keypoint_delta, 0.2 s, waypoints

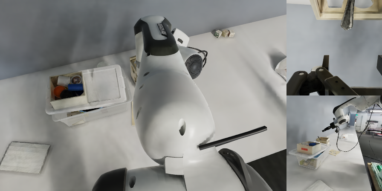R 26 571 602, -31 53 79, -92 3 -38, 70. Camera 811, 0 84 54, 100 0 0

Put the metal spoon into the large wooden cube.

R504496481497508498490503492
